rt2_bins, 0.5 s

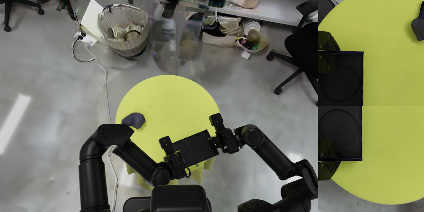R 392 -234 89, 27 10 -96, 35 -94 0, 6. L 306 -10 90, 26 9 -96, 35 -94 0, 6. Camera 71 42 1279, 40 0 -92, -2 -100 -1

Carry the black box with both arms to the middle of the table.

0 127 128 144 128 128 128 255 128 128 144 128 128 128 255
